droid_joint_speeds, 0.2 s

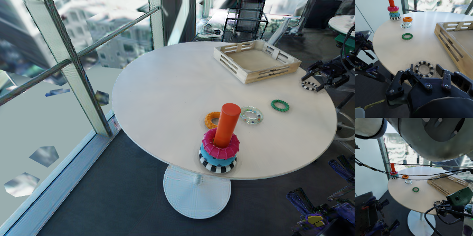R joints -34 54 -12 -82 55 93 36, 555 -265 13, 20 80 -57, 97 -25 -1, 77. Camera 291 530 438, 61 -34 -71, -49 -87 0

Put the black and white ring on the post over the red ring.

[0.01, 0.00, -0.02, 0.00, 0.01, -0.01, -0.01, 0.12]
